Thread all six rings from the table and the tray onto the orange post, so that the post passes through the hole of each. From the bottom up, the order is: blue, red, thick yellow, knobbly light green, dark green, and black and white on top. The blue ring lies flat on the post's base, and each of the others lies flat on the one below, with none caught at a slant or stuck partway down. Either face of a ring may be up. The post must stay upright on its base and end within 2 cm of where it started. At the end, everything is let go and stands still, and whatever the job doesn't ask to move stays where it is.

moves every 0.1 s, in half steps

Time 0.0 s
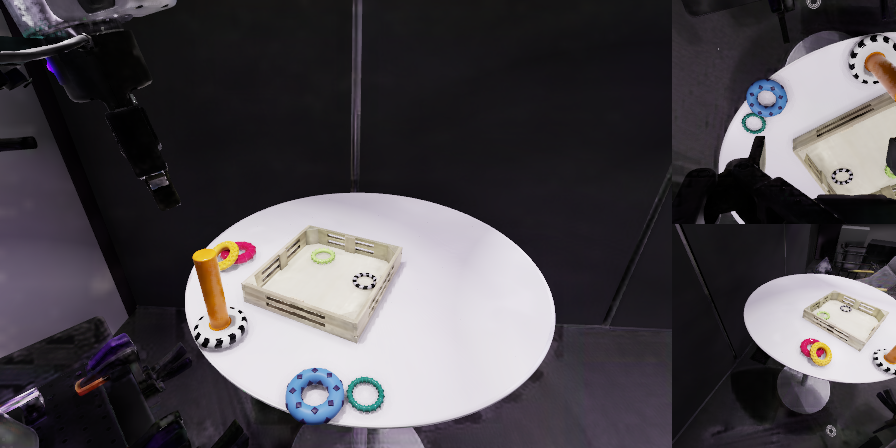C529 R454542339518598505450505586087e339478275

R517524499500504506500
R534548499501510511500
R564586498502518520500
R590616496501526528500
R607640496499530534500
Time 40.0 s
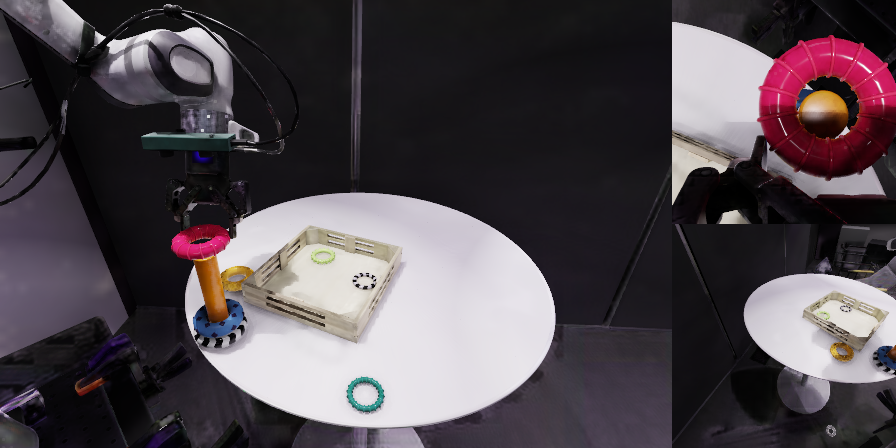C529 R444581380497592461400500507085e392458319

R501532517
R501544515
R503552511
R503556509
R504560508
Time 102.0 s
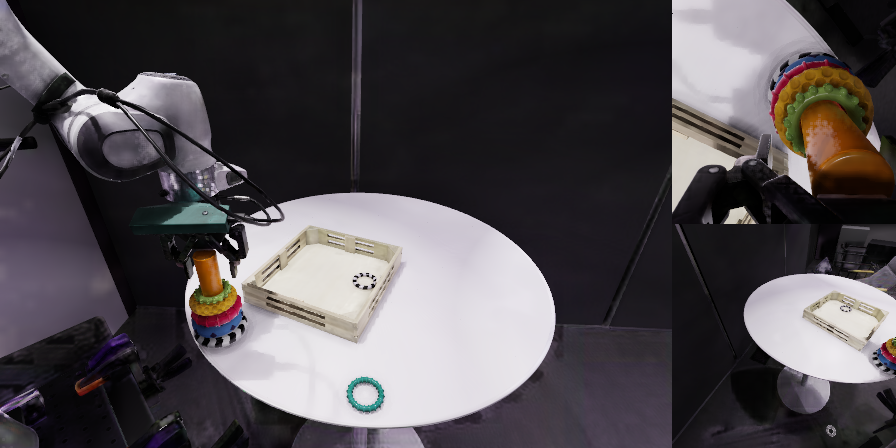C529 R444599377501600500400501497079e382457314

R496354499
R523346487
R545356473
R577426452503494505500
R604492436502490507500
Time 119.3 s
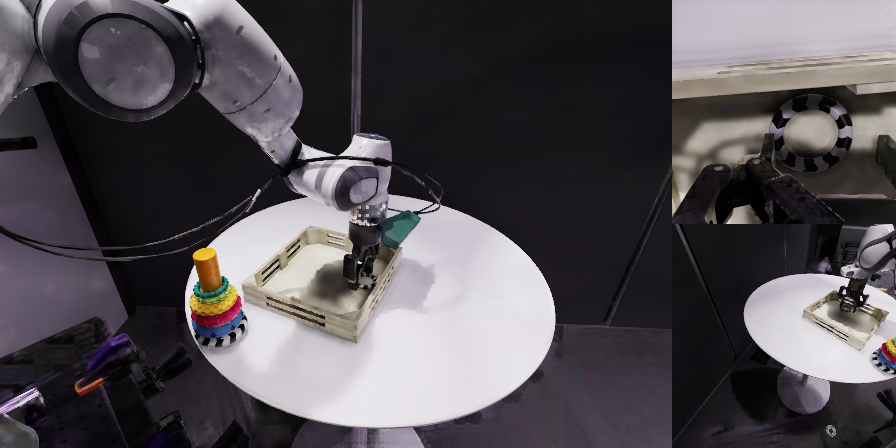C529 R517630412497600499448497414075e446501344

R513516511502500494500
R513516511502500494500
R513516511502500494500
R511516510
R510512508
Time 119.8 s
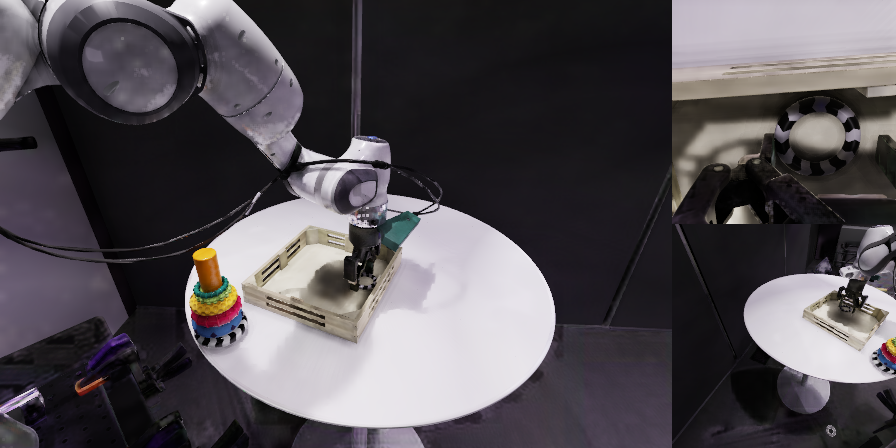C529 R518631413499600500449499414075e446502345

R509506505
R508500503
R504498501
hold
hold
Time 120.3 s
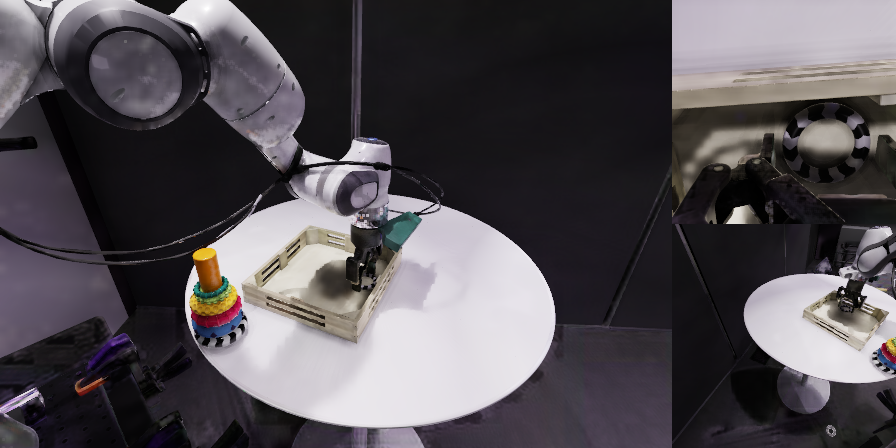C529 R519632414500600500448500414075e447503345

hold
hold
hold
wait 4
R497498497500500500465
R497498497500500500465
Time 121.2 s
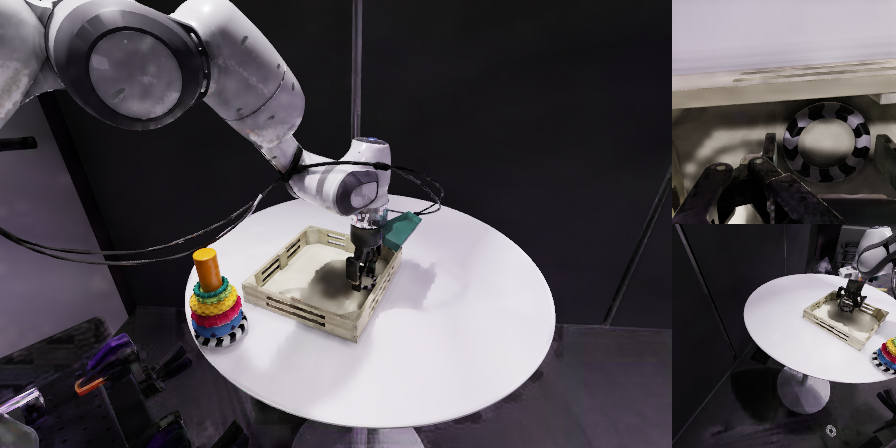C529 R519632414500600500448500414073e447503345

R497498497500500500467
R496502494499500502477
R496502494499500502479
R496502494499500502479
R496502494499500502479
R496502494
R496502494
R496502494
R496502494
R496502494
R496502494
R496502494
R495502496
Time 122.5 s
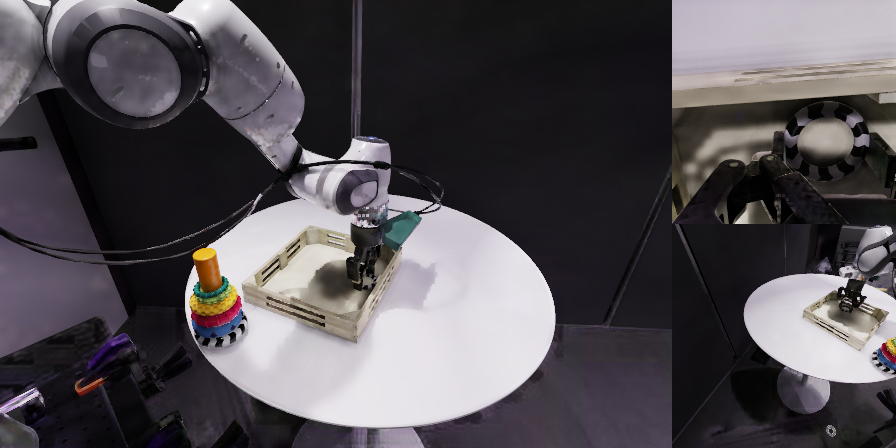C529 R519631414500600500448500414062e446503345

R497502497
hold
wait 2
R487478496
R478454490
R443424475
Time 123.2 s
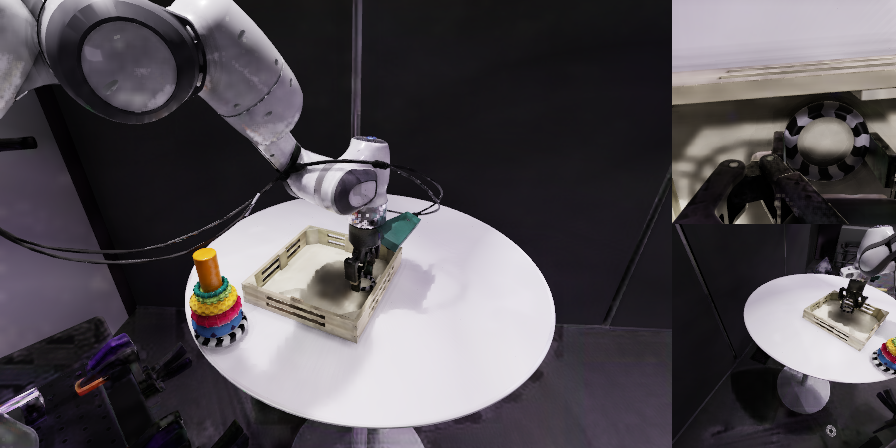C529 R518631412499600499448498414062e446501345

R415396465
R387370454
R370354446506502496490
R362348441506502494490
R359350436509502492490
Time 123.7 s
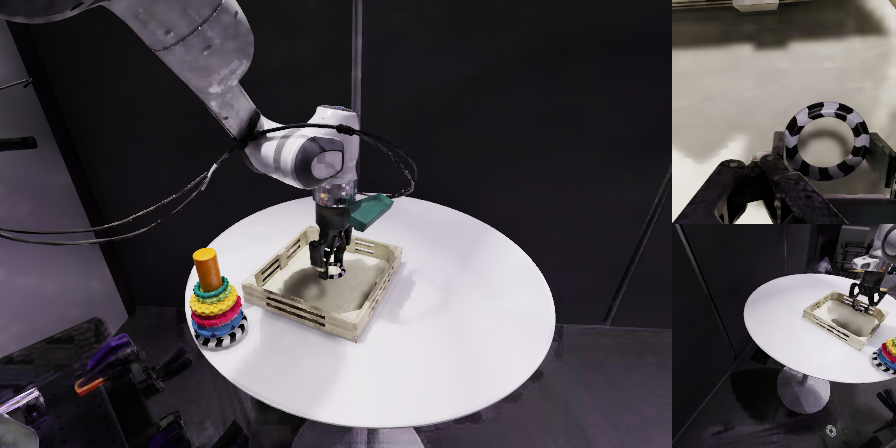C529 R497613402496600496449494414062e432480335

R362354435509504492490
R363356435509504491490
R368358435509502491490
R370358435508500490490
R368358435507498492490
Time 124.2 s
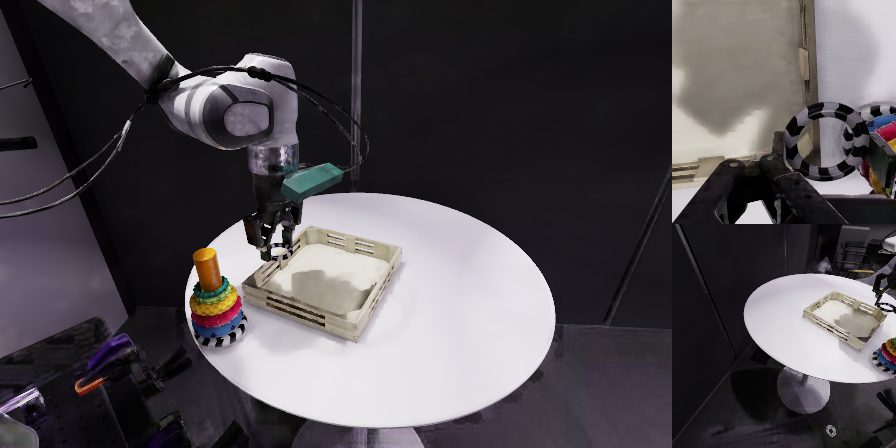C529 R470593389496600496447495415062e404461322

R368358435507498492490
R367384437508496490490
R364412440509496491490
R393460460509496491490
R425498477511496491490
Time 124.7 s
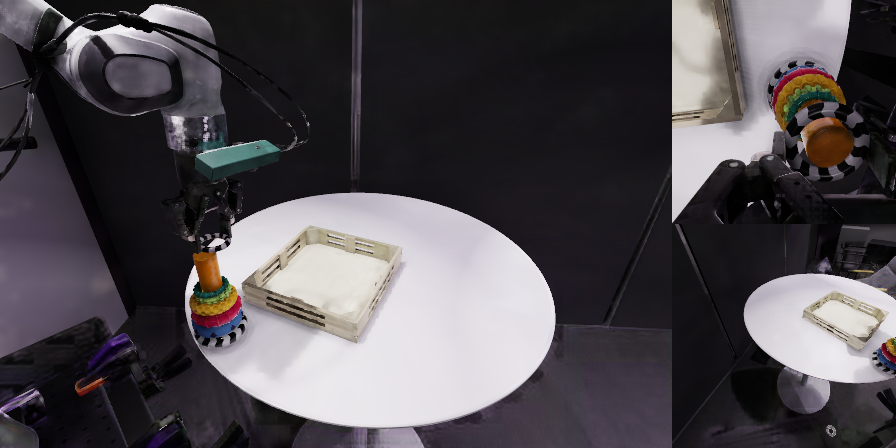C529 R446581375496600495447493416062e373457308

R465504499511496491490
R492498518513496492490
R508486532513496494490
R514476540515496494490
R515474543513496494490
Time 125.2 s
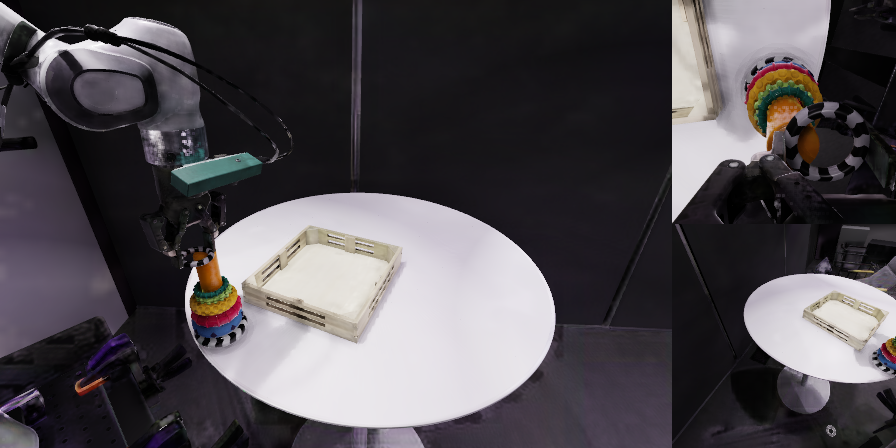C529 R441584371497600494446493416062e368458304

R515474543513494494490
R511476537510494495490
R508480528508496496490
R505486516
R504494508
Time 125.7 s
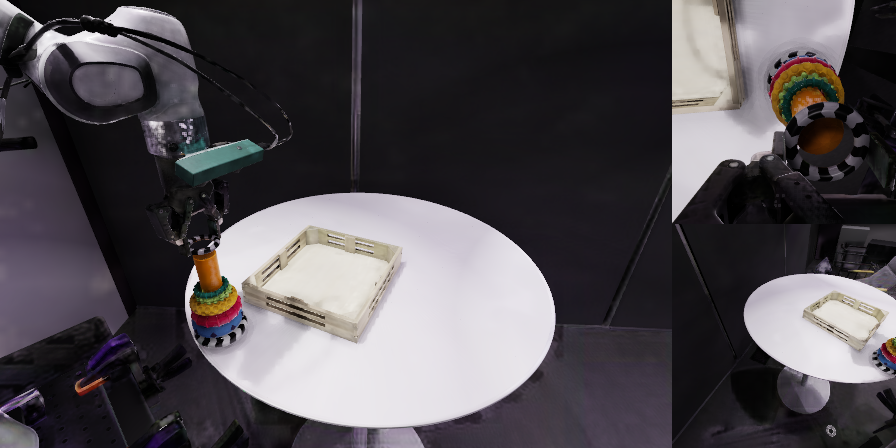C529 R443581376500600500448500414062e367458304

hold
hold
hold
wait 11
R503510503
R504522508
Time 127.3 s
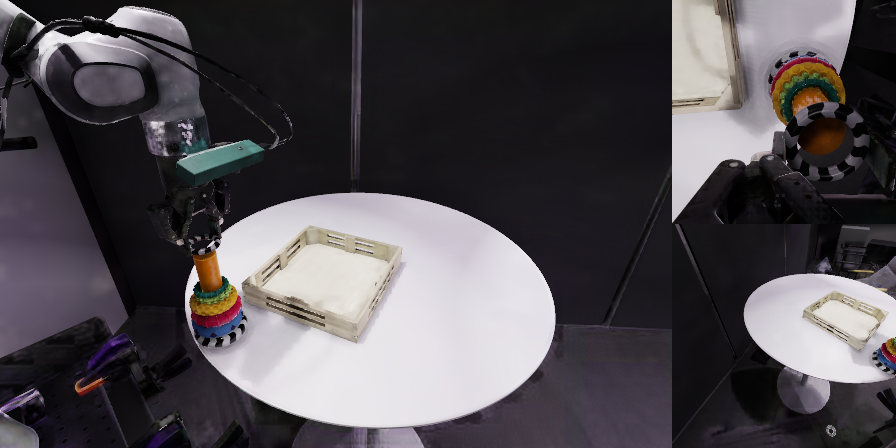C529 R443581376500600500448500414062e368458304

R504534508
R502544507
R501552504
R499558502
R498568499
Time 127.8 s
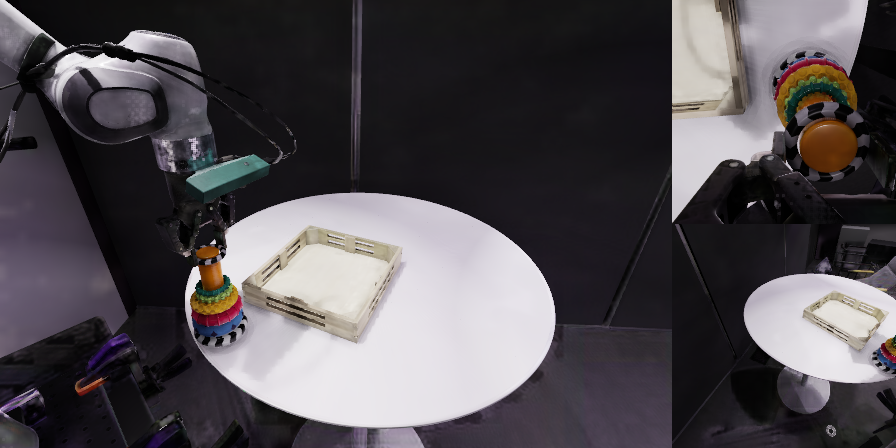C529 R444588378499600501448500414062e374457308

R497578497
R497572495
R496562492
R498540493
R500522494
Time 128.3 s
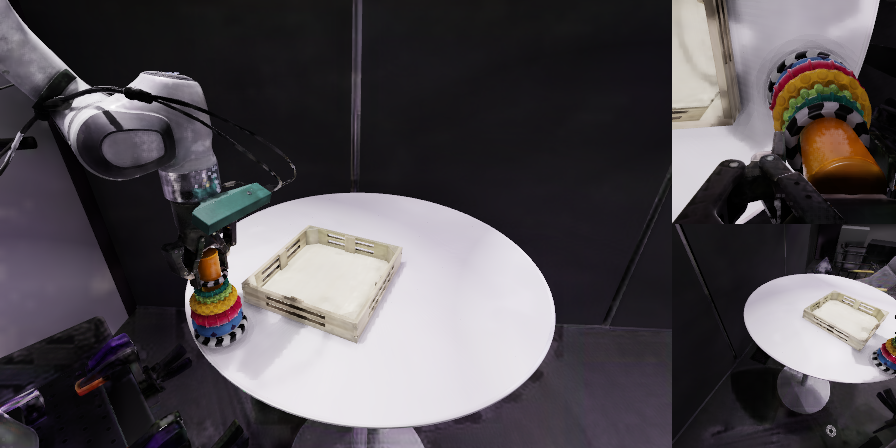C529 R443599377498600501449500414062e382457313

R502508494497502495514
R504502495497502495512
R504500495497502495512
R502500494497502495506
R500502494
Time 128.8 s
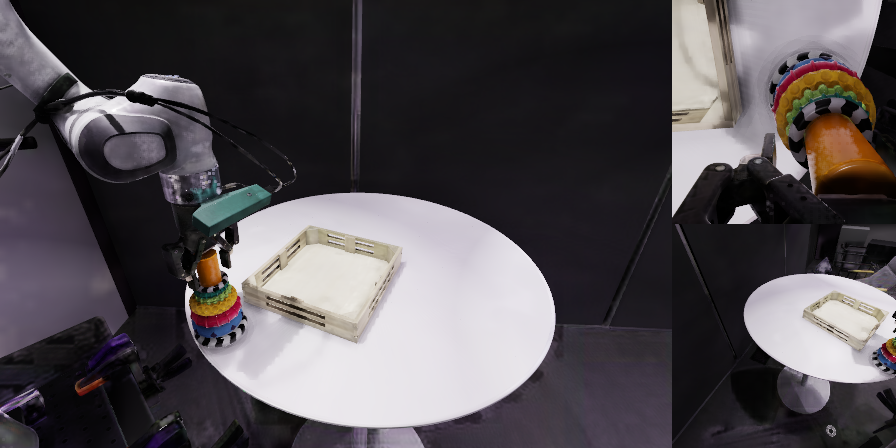C529 R443600377499600501448500414074e383457314

R500502494
R502500494
R501498496
R501496496
R501496498
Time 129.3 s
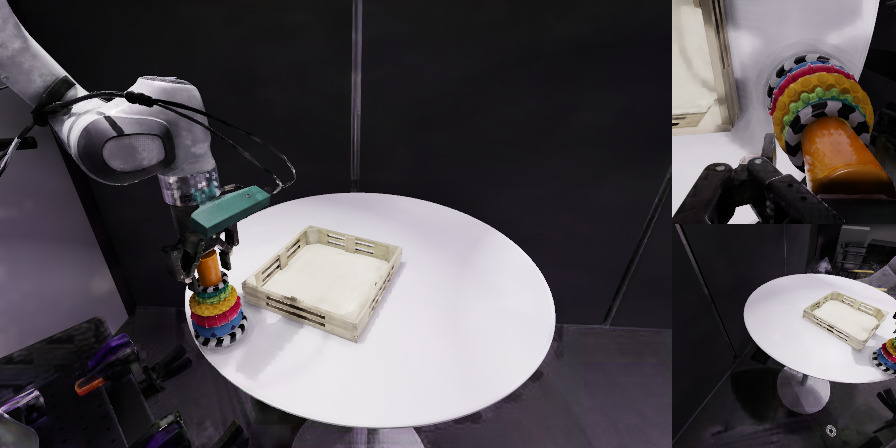C529 R443601377500600500448500415074e383457314

hold
hold
hold
hold
hold
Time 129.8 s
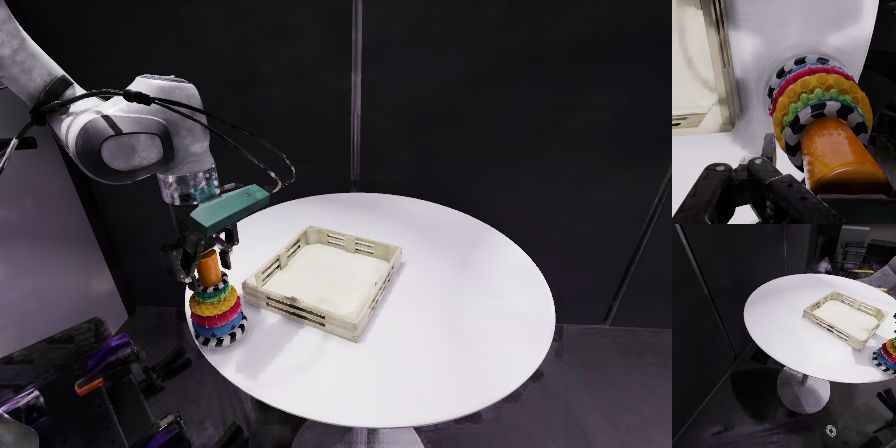C529 R444600377500600500448500415074e382457313

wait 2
R497478501
R497454501
R497412501
R497378501
R487356487
R472348472
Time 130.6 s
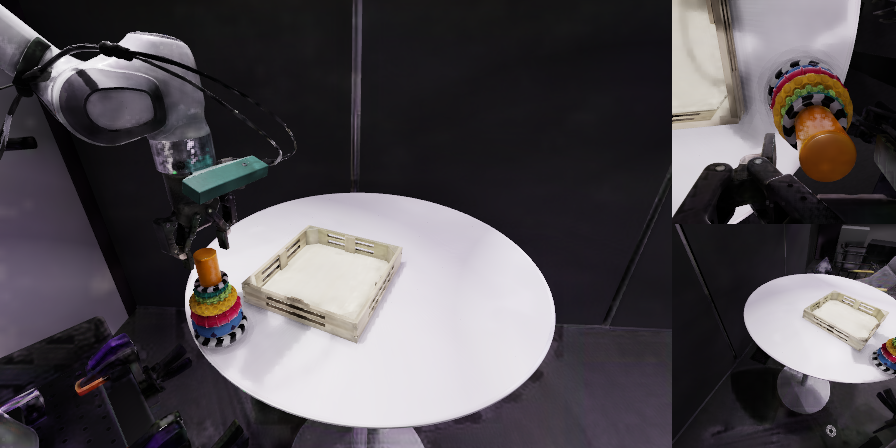C529 R445585375501600498447499415074e370458306

R451374444503496503500
R437400424505496504500
R436434426505496504500
R439456435507494504500
R454476461507494504500
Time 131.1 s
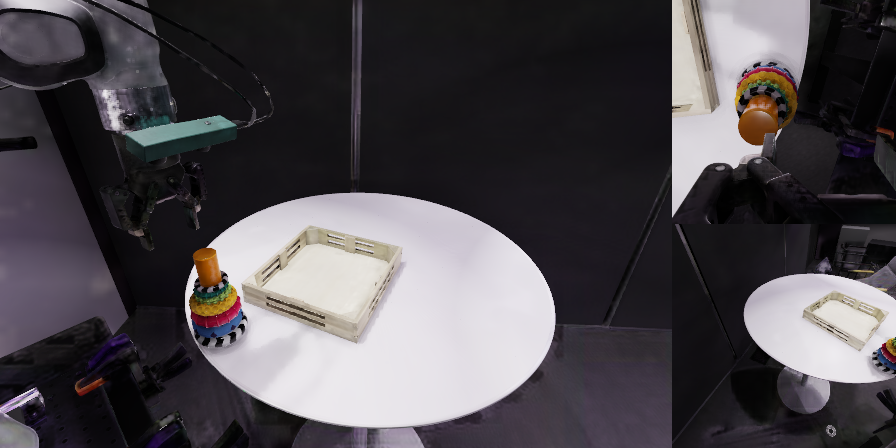C529 R438569362502600497446499416074e351466290

R468488483506494506500
R477496499506494506500
R483500507506494508500
R484500511505494510500
R485498512505494510500
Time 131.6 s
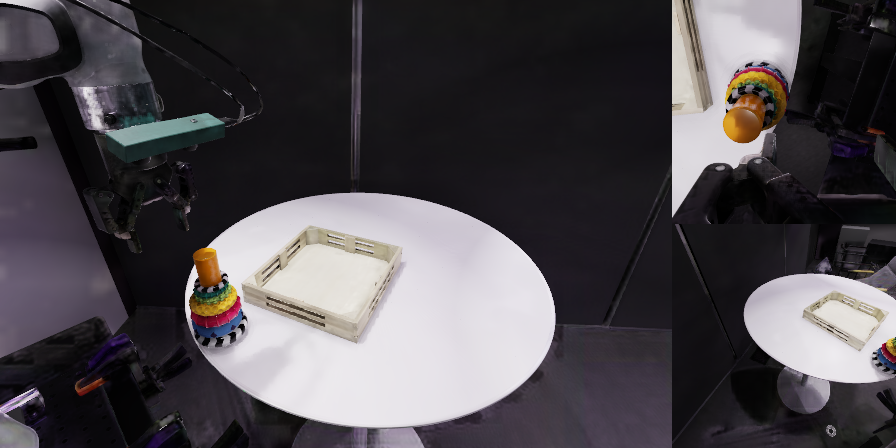C529 R436568360503600498447500415074e346469286

R487498513506494508500
R490498511504496506500
R495498509
R498498506
hold
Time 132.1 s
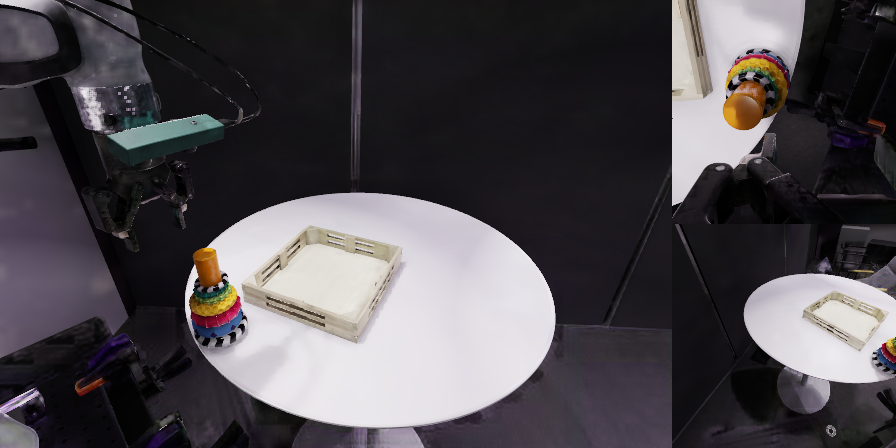C529 R434568361500600500448500414074e347469285

hold
hold
hold
hold
hold
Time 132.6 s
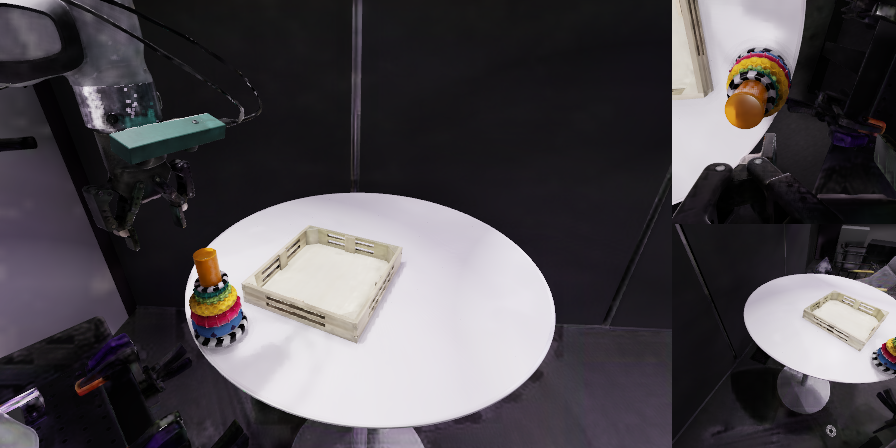C529 R434568361500600500449500414074e347468285

hold
hold
hold
hold
hold
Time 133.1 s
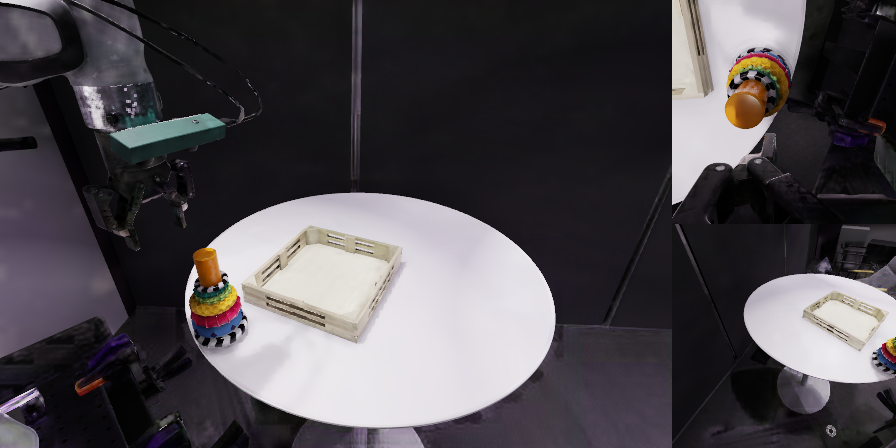C529 R434568361500600500449500414074e347468285

hold
hold
hold
hold
hold
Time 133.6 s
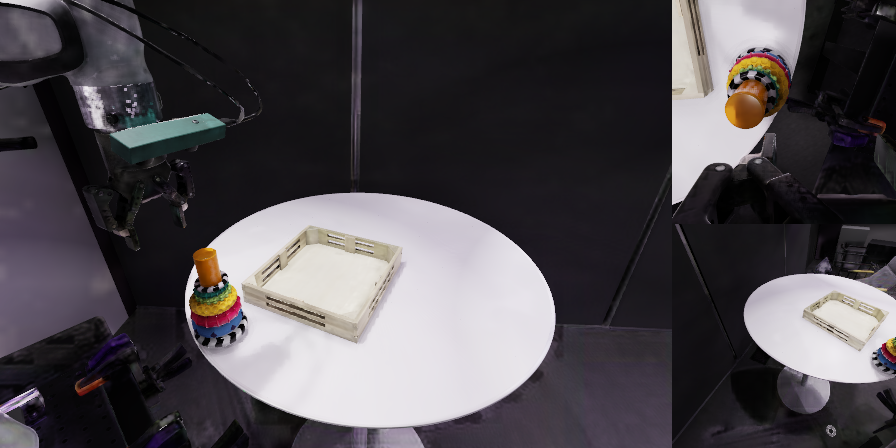C529 R434568361500600500449500414074e347468285

done
